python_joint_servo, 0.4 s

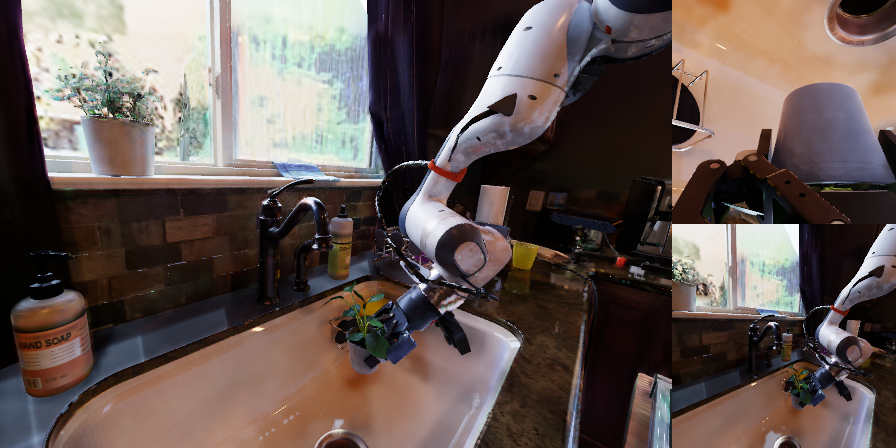R joints 10 23 5 -140 127 148 -162, 467 192 -52, 40 57 -72, -80 60 2, 78. Camera 131 565 315, 76 -62 -21, -62 -78 6
arm.servo_j([0.182, 0.396, 0.082, -2.450, 2.211, 2.591, -2.834])
arm.gripper.move(0.078)

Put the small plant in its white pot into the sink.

arm.servo_j([0.513, 0.649, -0.235, -2.360, 2.363, 2.376, -2.887])
arm.gripper.move(0.038)
